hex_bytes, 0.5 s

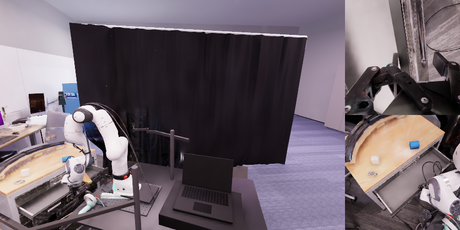R -786 912 1113, -44 85 30, 70 53 -48, 56. Camera 755, 0 24 97, 100 0 0

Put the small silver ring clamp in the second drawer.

6A55605617938317D3560
